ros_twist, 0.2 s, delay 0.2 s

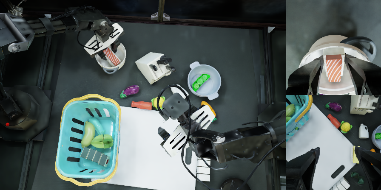R -36 -45 240, 42 41 -81, 71 -71 0, 63. L 251 184 30, -4 -1 -100, 72 -70 -2, 36. Camera -187 23 980, 29 2 -96, 7 -100 0

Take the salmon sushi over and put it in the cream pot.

right_twist: {linear: {x: 0.000, y: 0.000, z: 0.000}, angular: {x: 0.00, y: 0.00, z: 0.00}}
right_gripper: {position: 0.063}
left_twist: {linear: {x: -0.002, y: -0.001, z: 0.000}, angular: {x: 0.00, y: 0.00, z: 0.00}}
left_gripper: {position: 0.025}
